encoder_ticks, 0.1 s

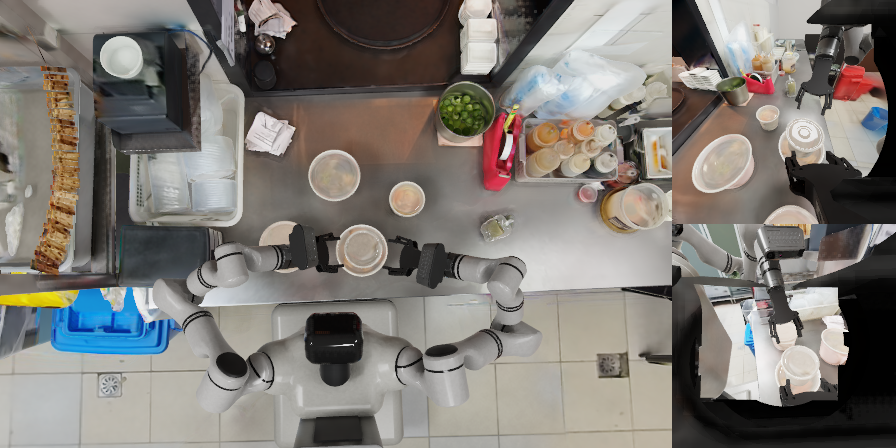R joints 12 85 -62 -120 -80 -105 144, 249 -153 178, 19 67 -72, 97 -26 1, 62. L joints -43 -93 91 119 97 91 -165, 260 -14 178, 6 -69 -72, -100 -9 0, 62. Camera 201 -3 1537, 10 -1 -100, -4 -100 1
2186,3020,1344,684,1139,853,3692,62,1560,985,3088,3403,3157,3079,166,62

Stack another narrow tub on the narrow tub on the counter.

2178,3034,1333,686,1122,857,3673,62,1575,976,3098,3402,3169,3073,184,62
